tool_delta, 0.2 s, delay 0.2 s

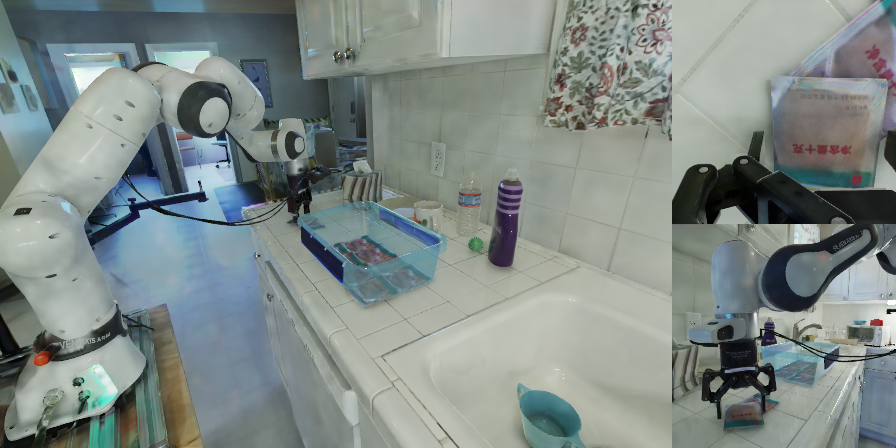R -152 429 1102, 1 100 -6, -32 -5 -95, 88. Camera 438, -3 38 92, 100 7 0

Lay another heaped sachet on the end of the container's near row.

R501504501499502500468
